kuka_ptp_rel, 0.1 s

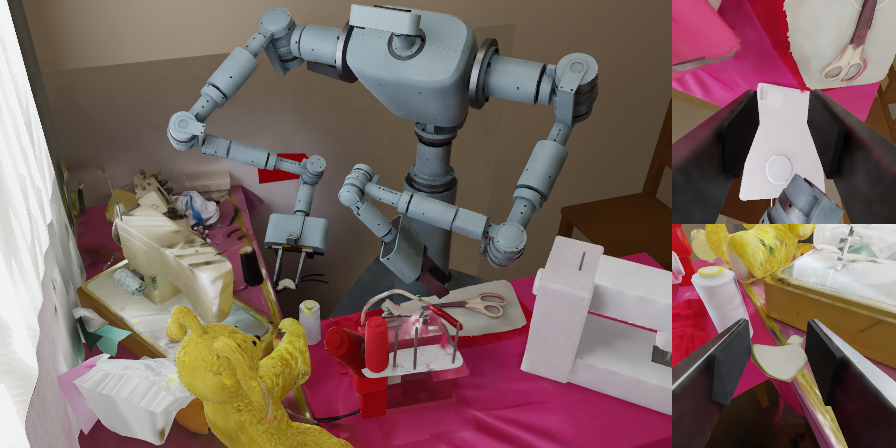R joints 14 77 -34 -114 -20 92 111, 408 -144 97, 86 27 -44, 30 -95 0, 45. L joints -12 95 -11 -84 -67 142 -18, 326 226 164, -21 68 -71, -95 -30 0, 39. Camera 1469 558 1132, -73 -39 -56, -47 88 0

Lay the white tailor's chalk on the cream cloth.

R: PTP_REL {A1 -1.40, A2 2.86, A3 0.69, A4 1.86, A5 0.30, A6 -0.13, A7 -0.95}
R: GRIP(16.8)
L: GRIP(38.0)
